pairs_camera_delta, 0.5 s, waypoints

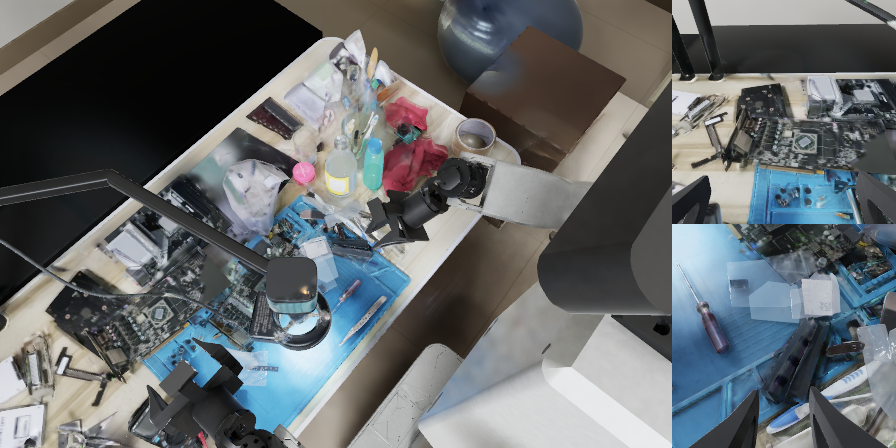R 75 27 956, -66 49 57, -33 -87 37, 31. L -244 218 755, -72 -42 56, 65 -68 33, 89. Camera 941, 0 -43 -90

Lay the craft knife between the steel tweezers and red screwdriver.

R: position x=+55 y=-45 z=+36 rotation rx=-2.3 ry=+14.0 rz=+33.9 grip=+1
